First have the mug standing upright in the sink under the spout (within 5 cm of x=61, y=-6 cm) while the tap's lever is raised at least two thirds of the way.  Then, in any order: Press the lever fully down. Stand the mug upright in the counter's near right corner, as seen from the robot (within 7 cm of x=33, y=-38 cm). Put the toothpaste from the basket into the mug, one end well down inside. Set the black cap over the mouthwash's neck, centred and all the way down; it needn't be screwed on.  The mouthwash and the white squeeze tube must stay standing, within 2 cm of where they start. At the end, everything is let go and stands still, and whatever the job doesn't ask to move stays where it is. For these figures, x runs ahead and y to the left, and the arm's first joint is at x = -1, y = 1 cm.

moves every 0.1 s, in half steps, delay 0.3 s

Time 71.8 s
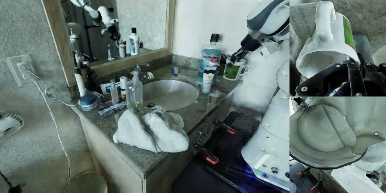C530 R614569445475589539419504441009e631457318

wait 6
R491516498
R485532499
R485530499
R486536501
R489536505
R491534504
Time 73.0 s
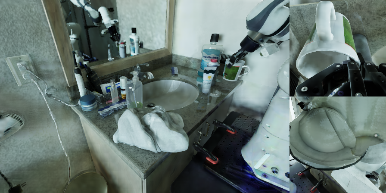C530 R612571445474589538420502440009e631456320

R493530504
R495526503
R497524503
R498524502
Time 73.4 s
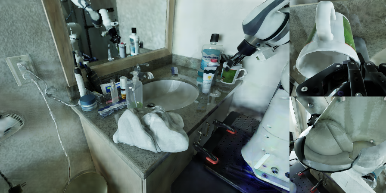C530 R611575445474589537420502440009e632456324

R498524502
R500524502
R500518502
R500512502
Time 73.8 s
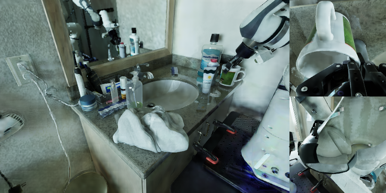C530 R610578445474589537420502440009e632456327

R500506502
R502506502
R502506500
R502504500
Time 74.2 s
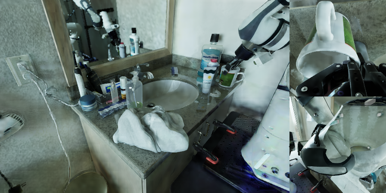C530 R610580445474589538420502440009e632456329

R500504498
R499504496
R499504496
R499504496
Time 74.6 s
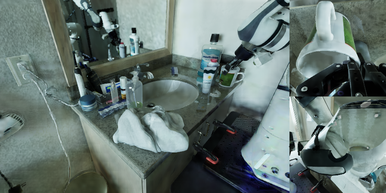C530 R610580446475589539420503441009e631455329

R499504496
R499504496
R499504496
R499504496498500498540
R499504496498500498540
R499504496498500500538
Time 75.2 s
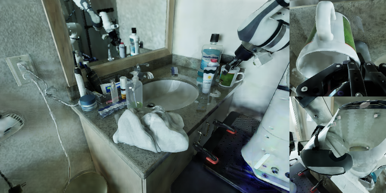C530 R610580446475589539420504441009e631455329

R500498500500502500528
R501494504500502500518
R499494504500500500508
R501494504
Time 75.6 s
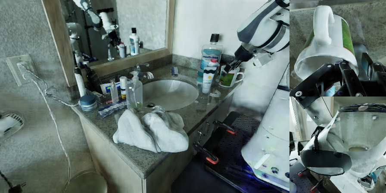C530 R610581445476589538420503441040e631455330

R503494503
R503494503
R503496503
R502496502
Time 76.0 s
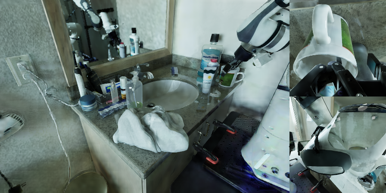C530 R610581445476589538420503440048e631455330

hold
hold
hold
hold
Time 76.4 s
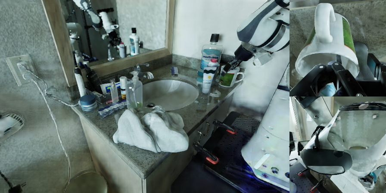C530 R610580445476589539420504441048e630455330

R504454491
R510408481498502502500
R504366489498506502500
R497342497497510503500
R467368497495516505500
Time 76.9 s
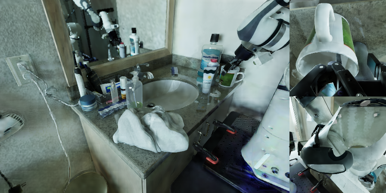C530 R610575445476590537419502442048e629455323

R440404499489520505500
R423442497484522503500
R413472497482524502500
R412486501480526502500
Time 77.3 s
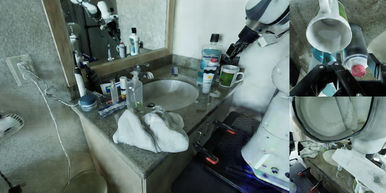C530 R607556445476590536415498447048e626456313

R411494503480528502500
R436500506484522502500
R432502507484522502500
R426502508482522504500
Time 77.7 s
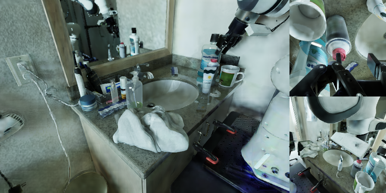C530 R593551444478592532409493459048e623455312

R412498509481526506500
R426500510485520505500
R422500509482520504500
R420502508480522504500
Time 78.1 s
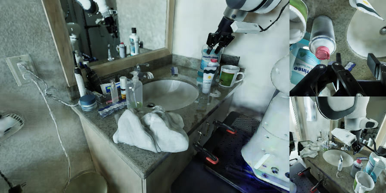C530 R582550444480594527405489470048e619454315

R407500506479526505500
R426500508482520504500
R424502509482522504500
R420502508481524506500
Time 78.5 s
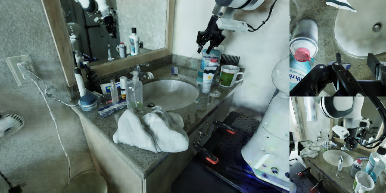C530 R570550444481596522403484482048e615452320

R409502506479528507500
R429502505484520503500
R426504506482522504500
R421504505480526504500
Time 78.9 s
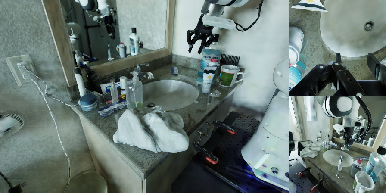C530 R557549444480597515402480496048e610451326

R411504503479528507500
R402504503479530505500
R398506502477530505500
R402506503477530505500
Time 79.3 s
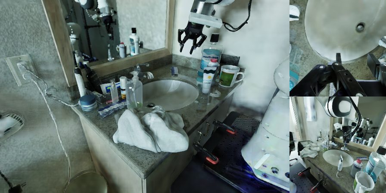C530 R548549443479597511403479508048e607450331

R402506503477532505500
R403506505477532505500
R407506504477530505500
R404506503477532505500
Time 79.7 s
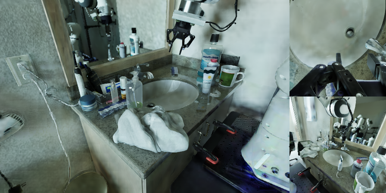C530 R533549442478597504406477525048e601450337

R402508503477532505500
R404506503477532505500
R402506503477532505500
R400506504477532505500
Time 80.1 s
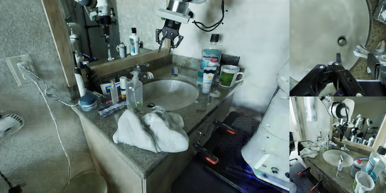C530 R519549441475597497412478542048e596451344

R405506505477530505500
R404510503477532505500
R402514503477532505500
R407516504477532505500
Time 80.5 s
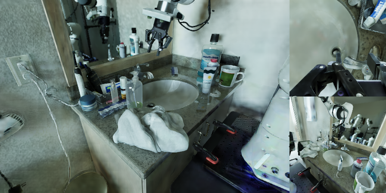C530 R505549439471595491420480557048e590453350

R408528502477532505500
R411540503477532505500
R411548503479532505500
R415562505480530504500
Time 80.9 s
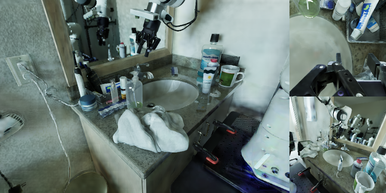C530 R492550438466593486430485570048e585455355

R420572508482530504500
R426578508485528505500
R443564513491524504500
R452558515493520504500
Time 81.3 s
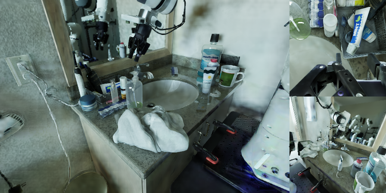C530 R480557435462590480441492580048e579459361

R460548513495518503500
R464542512495516503500
R468540513497516503500
R472536514498514500500
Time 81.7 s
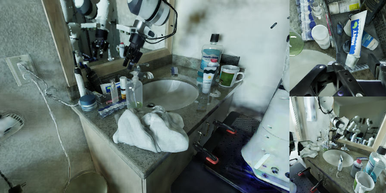C530 R473566435458588478448497586048e574462366

R474530514498512500500
R476526513500512502500
R479524515500510502500
R481526515500510502500
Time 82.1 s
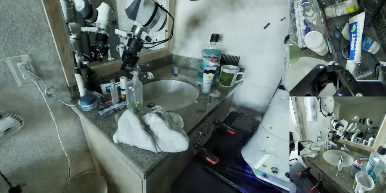C530 R470571434457587477452500588048e571464368

R483526514500510500500
R485522516500510500500
R487518515502508502500
R489512515502506502500
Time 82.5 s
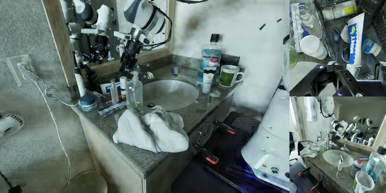C530 R468573434456586477454501589048e570466369

R491510514504506501500
R493508516504506501500
R495510515504506501500
R496510511
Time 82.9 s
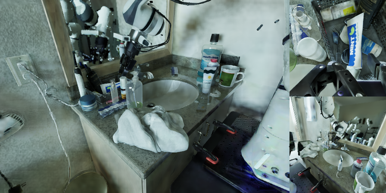C530 R467574434455586476456501590048e569466370

R500508508
R501504504
hold
hold
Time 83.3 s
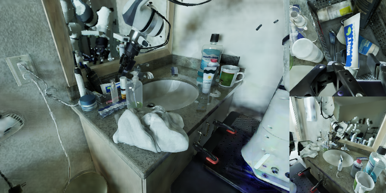C530 R466575435454586479457500590048e569467370

hold
hold
R494522501500498500500
R490542502500496500500
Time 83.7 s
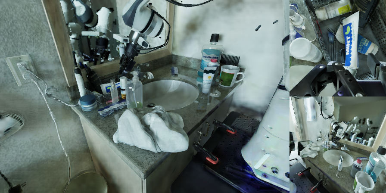C530 R466575436454586479458499591048e568467370

R487556505
R485560505500494500500
R482554504500494502500
R484544503500492502500
R486532503501492504500
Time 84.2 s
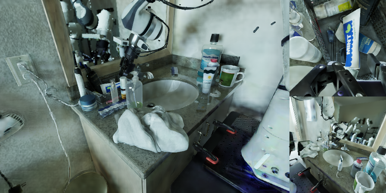C530 R465581436455587479459501591048e566469371

R488524503503492503500
R488520501503494503500
R487518499503494503500
R489520496501494504500
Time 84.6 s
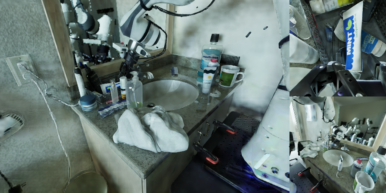C530 R464587436456587478458502591048e564472374

R489520498501494504500
R492516500501494504500
R492510500503494503500
R492506500503494503500
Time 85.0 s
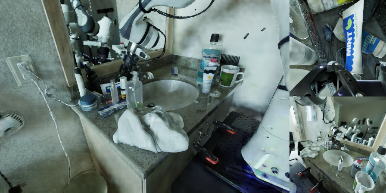C530 R463589436456587478458502591048e563473374

R494502499503494503500
R494502499501494504500
R496502499501494504500
R496502499501494504500
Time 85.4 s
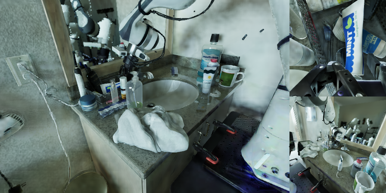C530 R463590436456587478458501591048e562474375

hold
hold
hold
hold
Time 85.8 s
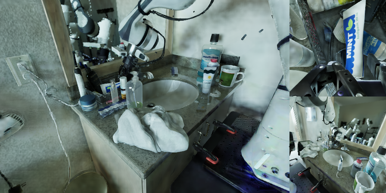C530 R462591435456587478456500590048e562474375

hold
hold
hold
hold
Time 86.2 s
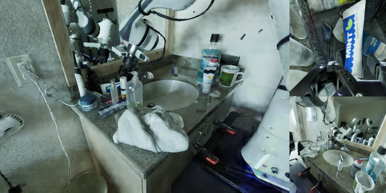C530 R462591436455586478455500589048e562474376

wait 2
R502500500500500500460
R502500500500500500460
R502500500500500500460
R502500500500500500465
R502500500500500500470
